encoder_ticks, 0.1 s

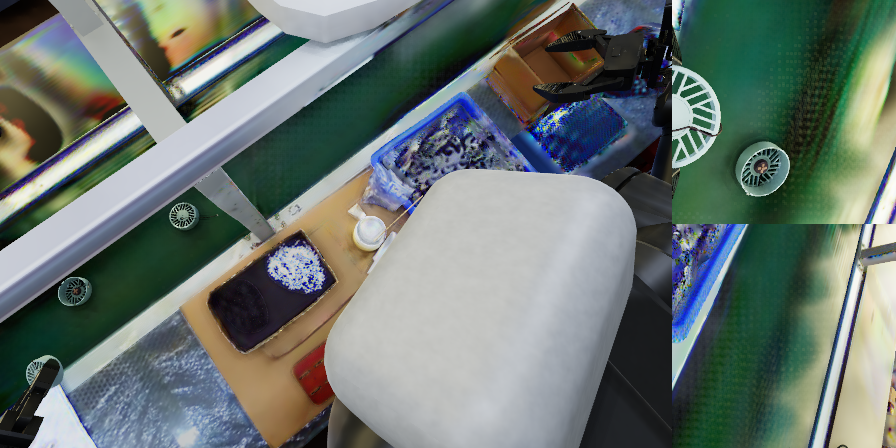R joints 23 -23 -66 -108 -3 27 92, 267 -551 213, 73 42 -54, 48 -88 -2, 92. L joints -7 29 40 -95 -15 75 -65, 411 583 99, 65 -14 -74, 15 -94 31, 64. Camera 157 50 852, 17 -13 -98, -62 -78 0
2311,1787,1300,821,2010,2354,3091,92,1968,2378,2506,972,1877,2907,1304,64

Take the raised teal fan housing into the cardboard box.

2342,1812,1319,795,1965,2318,3076,92,2048,2330,2532,850,1913,2958,1224,53
